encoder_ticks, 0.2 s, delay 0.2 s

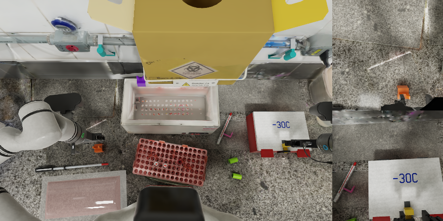R joints 5 54 -71 -104 -95 -106 194, 249 -427 144, 15 1 -99, 1 -100 0, 37. L joints -41 -59 106 116 91 102 -246, 257 261 113, 3 -1 -100, 13 -99 1, 45. Camera 149 5 845, 29 0 -96, 1 -100 0
2103,2664,1238,867,967,842,4253,37,1582,1373,3257,3367,3088,3209,-755,45

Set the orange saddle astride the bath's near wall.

2103,2664,1238,867,967,842,4253,36,1614,1372,3263,3383,3098,3200,-749,46
